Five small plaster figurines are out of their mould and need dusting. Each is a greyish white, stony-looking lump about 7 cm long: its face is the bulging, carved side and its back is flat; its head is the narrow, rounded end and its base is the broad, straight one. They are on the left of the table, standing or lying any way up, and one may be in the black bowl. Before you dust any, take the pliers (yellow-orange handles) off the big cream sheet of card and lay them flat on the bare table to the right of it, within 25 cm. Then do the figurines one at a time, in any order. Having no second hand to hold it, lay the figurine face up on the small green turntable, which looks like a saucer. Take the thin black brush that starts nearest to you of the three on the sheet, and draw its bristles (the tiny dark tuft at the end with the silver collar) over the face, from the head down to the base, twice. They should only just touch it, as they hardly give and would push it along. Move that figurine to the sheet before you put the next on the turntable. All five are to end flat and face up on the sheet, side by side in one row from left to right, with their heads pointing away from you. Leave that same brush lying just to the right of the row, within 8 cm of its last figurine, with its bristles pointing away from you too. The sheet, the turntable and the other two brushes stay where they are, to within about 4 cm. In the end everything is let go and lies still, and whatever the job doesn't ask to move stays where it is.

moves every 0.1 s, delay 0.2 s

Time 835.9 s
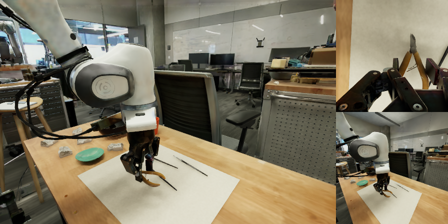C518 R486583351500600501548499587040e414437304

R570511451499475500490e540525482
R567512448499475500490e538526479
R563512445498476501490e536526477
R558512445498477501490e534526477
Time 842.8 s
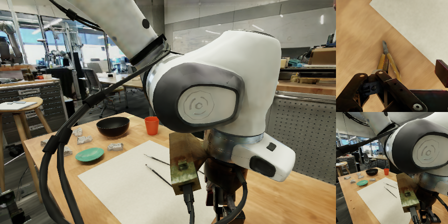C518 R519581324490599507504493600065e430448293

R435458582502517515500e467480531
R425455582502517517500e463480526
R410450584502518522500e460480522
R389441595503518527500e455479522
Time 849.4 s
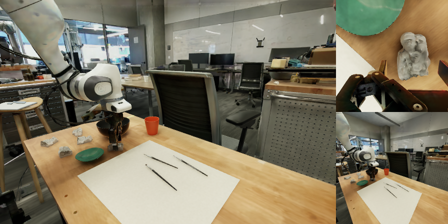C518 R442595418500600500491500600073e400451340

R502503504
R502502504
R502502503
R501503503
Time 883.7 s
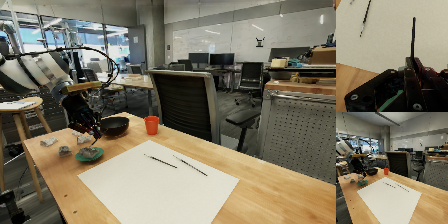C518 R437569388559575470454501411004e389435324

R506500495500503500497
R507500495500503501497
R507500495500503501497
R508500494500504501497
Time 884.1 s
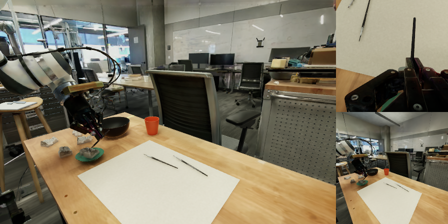C518 R439569387558575469452501412004e389435323

R508500494500504501497
R508500494500503500497
R508498496499502499497
R508496497499500498497
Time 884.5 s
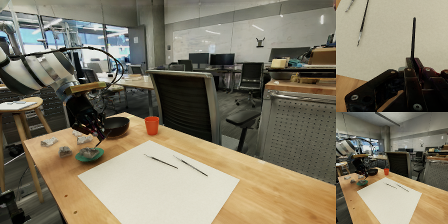C518 R442569385558575468450501413004e390435323

R506486499
R504477499
R497467498500500501497
R490459496501500504497
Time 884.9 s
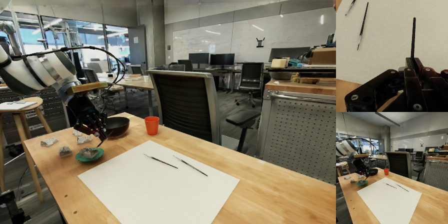C518 R443568385558575468450502414004e389434322

R476472492503500510497
R465488489505500515497
R458505487507499518497
R457515486508499519497
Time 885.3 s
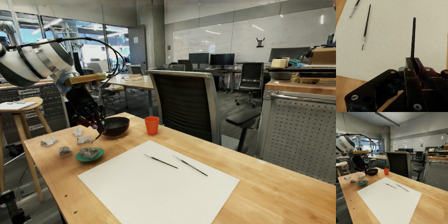C518 R439561386553579471448503414004e386431317

R457519486509499519497
R457520487509499519497
R458518489509499519497
R458517490509499519497
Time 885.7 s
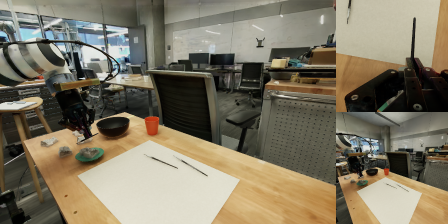C518 R426569384537591479447502415004e384429312

R459516491510499518497
R459516491510499518497
R472509492507498512497
R475509493506498511497
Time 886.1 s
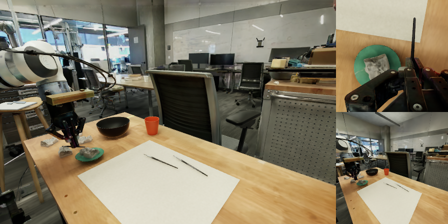C518 R413576382519598489446501416004e383428310

R478508495506498510497
R477508496506498511497
R484505496504498508497
R489506497503498506497
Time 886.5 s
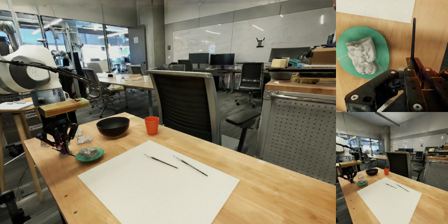C518 R406580381508600495445500416004e383428310

R492508499502498504497
R493509500502498504497
R493510500502498503497
R494510501501498503497
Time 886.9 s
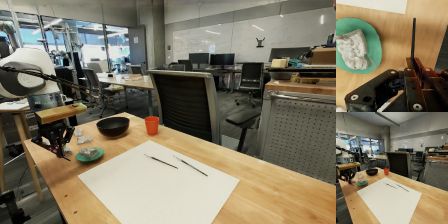C518 R403583380504600498445500416004e383428311

R494510501501498503497
R495510502501498503497
R495509502501498503497
R497506502501498503497
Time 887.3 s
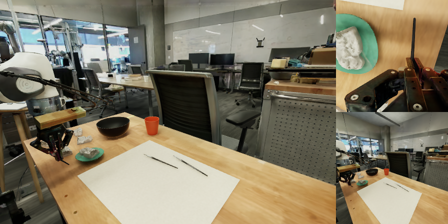C518 R402585380502600499445500416004e384429312

R498504501501498502497
R499501502
hold
hold
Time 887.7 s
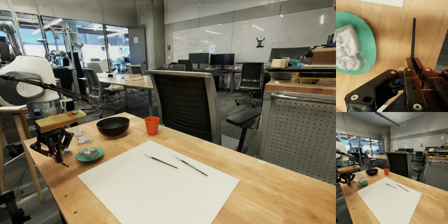C518 R401587380501600500445500416004e386430314

hold
hold
R499509501
R500518501
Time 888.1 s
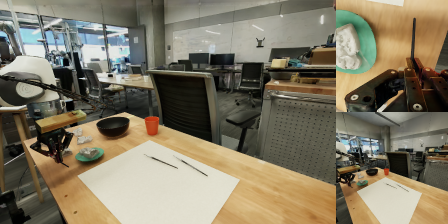C518 R401587380500600500446500416004e386430315

R500522500
R501524499
R500519501
R499514503
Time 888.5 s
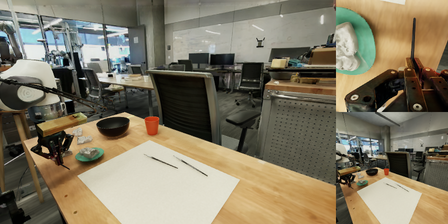C518 R401591379500600501448501415004e388432317

R499508505
R500505505
R501503505
R501502504
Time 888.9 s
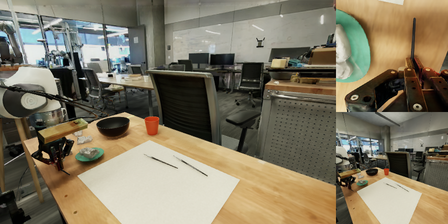C518 R400595379499600501448500415004e390434320

R501502504499502499519
R501502504499501499519
R501502503499501499516
R501502502499501500507
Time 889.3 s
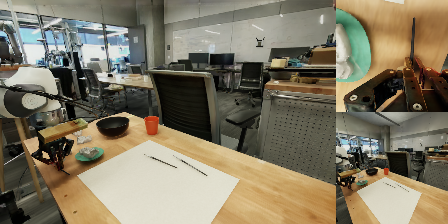C518 R400595379499600501448500415011e390434321

R501488500
R501474499
R505463501
R510455503499497499500
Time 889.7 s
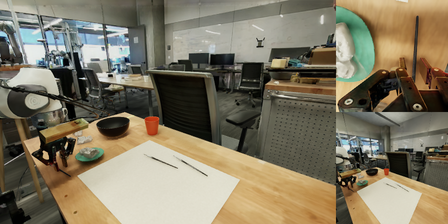C518 R400594381499600501446500416022e390433320

R519457507499494499500
R524462511499492499500
R528471515499491500500
R530478518498491501500
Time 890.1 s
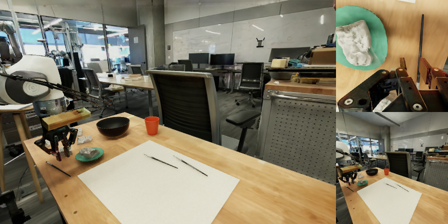C518 R404584385501600501448501415022e387431315

R528484518498491502540
R525488517498491502540
R520492515498492502540
R513496508498494503538
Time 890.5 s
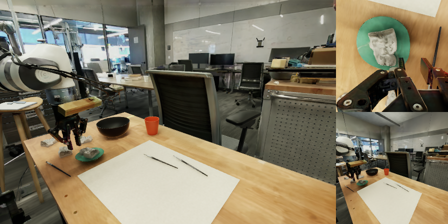C518 R413578392502600501454502411034e387430313

R511497506498494503529
R510497504498495502520
R510497504498495502512
R509497504498495502500
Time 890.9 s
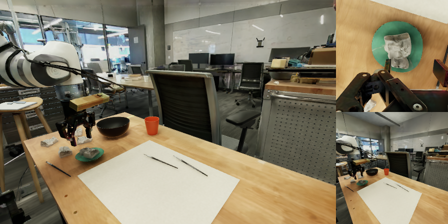C518 R417577395501600501457502410069e389431315

R509497503498495502500
R509497502498495502500
R509497502498495502500
R508497501499495502500
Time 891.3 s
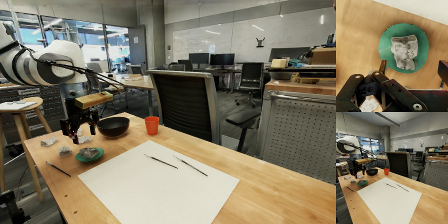C518 R419576397501600501459501409072e390432316

R505498499499496502500
R503499497498497502500
R501499496498497502500
R501499496498497502500
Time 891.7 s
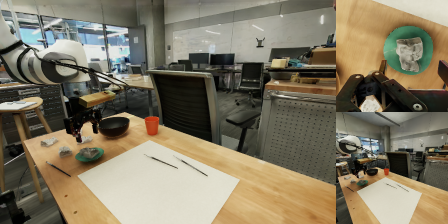C518 R421575399501600501460502408072e391432316

R501499496498497501500
R501499497
R500499498
R498499499
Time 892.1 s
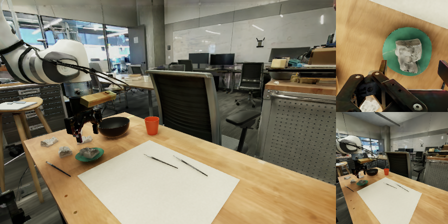C518 R422575398501600500461500408072e391432316

R498499500
R498499500
hold
hold
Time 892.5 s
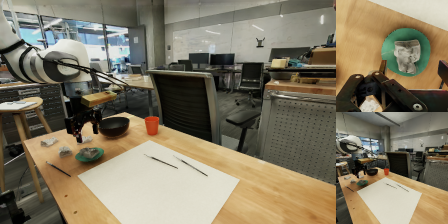C518 R421575398500600499463499407072e392432316

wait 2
R500514500
R500529500
R500532500
R502536502
R503535504
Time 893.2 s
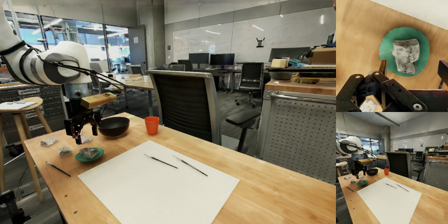C518 R421579397499600498463498407072e393433318

R504530505502501498500
R503525507503501498500
R502519507503502498500
R502514507502502498500
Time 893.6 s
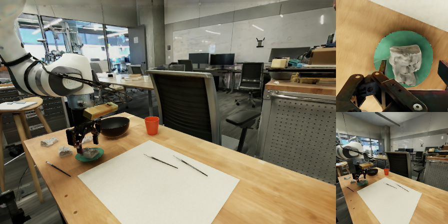C518 R421587396497600498464497407072e398437322

R502510507502502497500
R502507507502501497500
R501506506502501497500
R501505505502501497500
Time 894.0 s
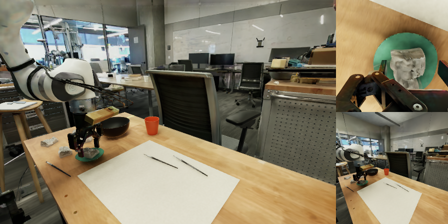C518 R421590396497600498463497407072e399438324

R501505505502502497500
R502505505502502497500
R502505505502502497495
R501504504502501498495
R500503502501501499491
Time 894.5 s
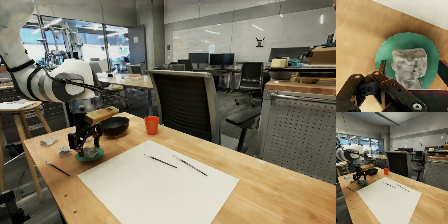C518 R421590397498600498463498407072e399439324

R500501500501500499494
R500500499500500500460
R500499499500500500460
R500499499500500500460
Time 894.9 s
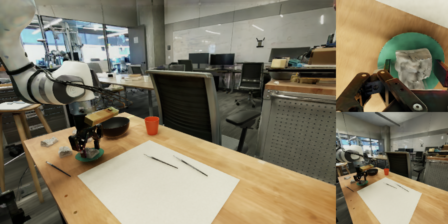C518 R421591398500600500462500407058e399439325

R500499499500500500460
R500499499500500500460
R500499499500500500460
hold
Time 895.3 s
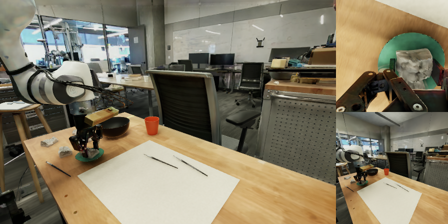C518 R421591398500600500462500407049e399439325

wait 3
R500490499
R500481499
R500473499
R499467497
R497473494
R496481492
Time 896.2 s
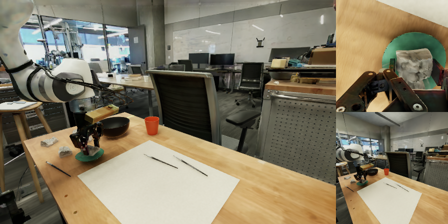C518 R422587400501600501462502408049e398438324

R496489491498498502490
R496494491498498502490
R498496494
R499497497
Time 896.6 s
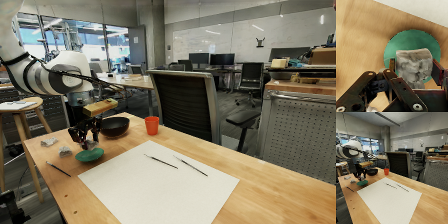C518 R422583398500600501462501408049e396435321

R499498499
hold
hold
R507501498500505500490e502501501
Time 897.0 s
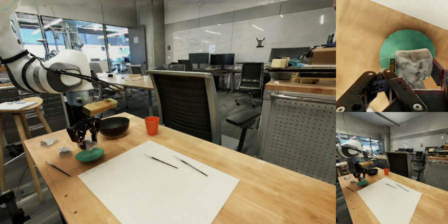C518 R421582397500600500463500407049e395435320

R527504490499517501490e507503501
R555508477499535502490e514505500
R586512461498554502490e521507500
R610515444497570501490e528510500
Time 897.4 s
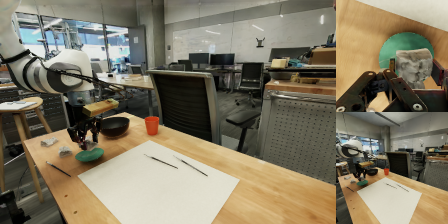C518 R426583395498600500452499413049e397435319

R623517427497581501490e533513500
R589516447497560501490e527513504
R588516438497563500490e528515504
R588515429497569499490e528515504
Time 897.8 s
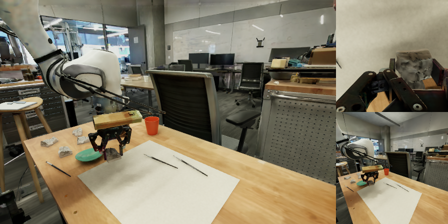C518 R458585373496600500407497465049e403436316

R594512413497576498490e528516503
R592509405497572497490e528515501
R577507414497561497490e525514501
R553506441497544498490e519513504
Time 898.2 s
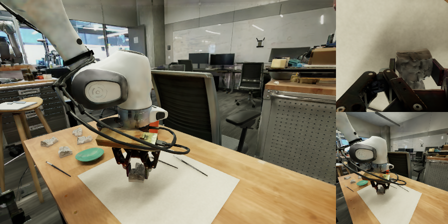C518 R482586348497600502406497534049e409438314

R531506472497526499490e513511508
R517507494497514499490
R510508504497507499490
R508508504497504499490
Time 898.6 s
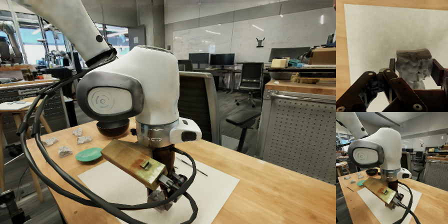C518 R493585332499600503423498564049e412439312

R508507502497503499490
R509507500497503499490
R509506499498502499490
R507505498
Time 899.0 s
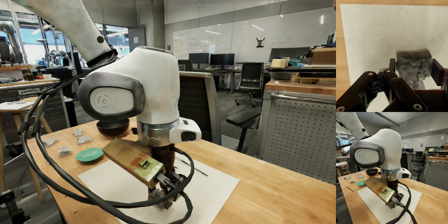C518 R494586334499600502425498566049e413440313

R505503498
R503501498
hold
R499498500
